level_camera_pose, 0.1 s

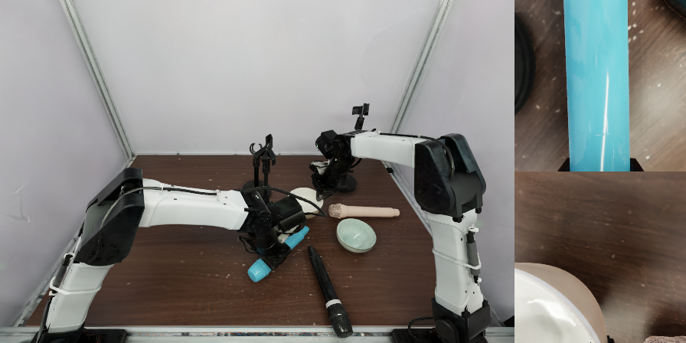R 210 580 580, -19 97 12, 96 16 24, 6. L 44 605 373, 20 96 19, 67 0 -74, 36. Camera 645, 0 63 78, 100 0 0
R552645395481597512596516524006 L511651343520596519567500426036

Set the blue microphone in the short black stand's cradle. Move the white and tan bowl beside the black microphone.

R551637396478597513595518525000 L511644342521596519567500426000
